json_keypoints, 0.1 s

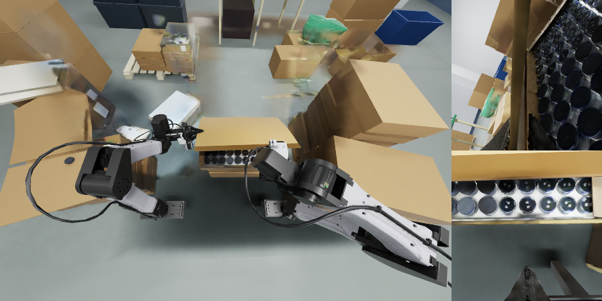R 168 -168 267, 43 -1 -90, -2 -100 1, 0. L 366 111 172, 18 -97 -14, -53 2 -85, 11. Camera 57 -1 752, 34 -1 -94, -2 -100 1
{"right": {"points": [116.8, -166.7, 375.2, 168.1, -158.3, 266.6, 167.7, -178.3, 266.7]}, "left": {"points": [344.3, 227.8, 188.6, 357.9, 111.4, 158.5, 374.3, 110.7, 184.7]}}

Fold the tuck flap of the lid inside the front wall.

{"right": {"points": [117.0, -166.7, 375.2, 168.3, -158.5, 266.6, 167.9, -178.5, 266.7]}, "left": {"points": [323.1, 237.7, 194.4, 333.1, 119.7, 171.5, 346.6, 119.4, 192.9]}}
